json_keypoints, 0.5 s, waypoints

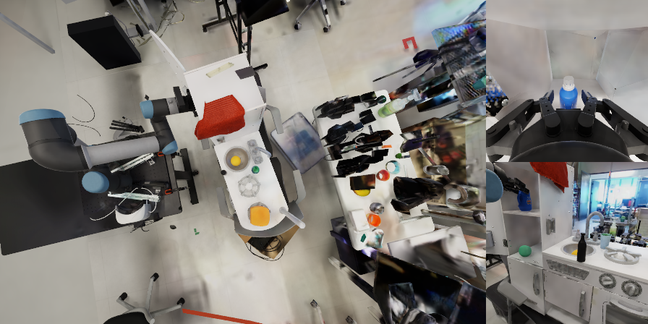R 700 274 337, 93 13 -34, 14 -99 0, 60. Camera 787 -155 1200, 2 11 -99, 98 -20 0
{"arm": {"points": [588.0, 257.9, 377.9, 694.1, 313.3, 337.0, 705.4, 233.8, 337.2]}}

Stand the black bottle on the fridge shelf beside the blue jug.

{"arm": {"points": [450.3, 214.4, 371.8, 556.4, 269.8, 330.8, 567.7, 190.8, 331.0]}}
